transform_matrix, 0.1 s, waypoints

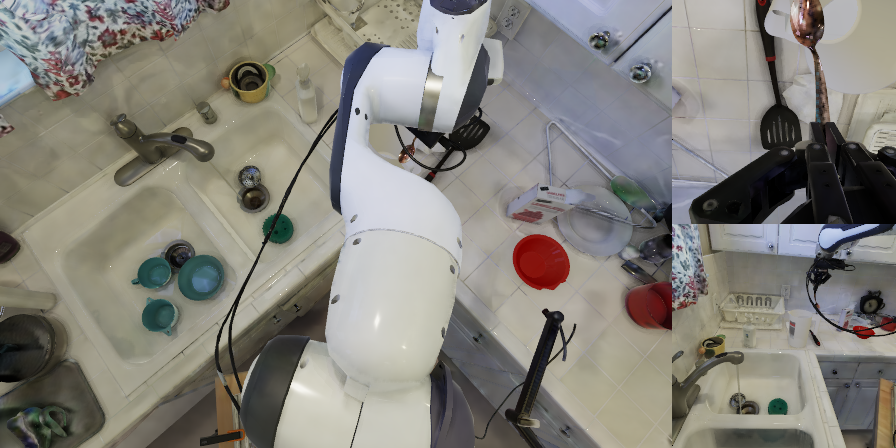R 589 -305 346, 14 -20 -97, 81 58 0, 8. Camera 198 -41 1003, 28 -5 -96, -15 -99 0
matrix: -0.567 0.811 0.143 0.589 0.786 0.585 -0.202 -0.305 -0.248 -0.002 -0.969 0.346; gripper: 0.008

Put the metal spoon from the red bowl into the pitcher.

matrix: -0.477 0.853 0.213 0.633 0.772 0.523 -0.361 -0.285 -0.420 -0.008 -0.908 0.335; gripper: 0.000
